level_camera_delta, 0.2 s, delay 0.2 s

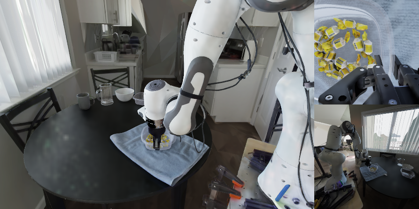R 10 496 625, 4 96 28, -4 28 -96, 17. Camera 548, 1 41 91, 100 -2 0

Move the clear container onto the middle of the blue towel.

R496504499499502503483
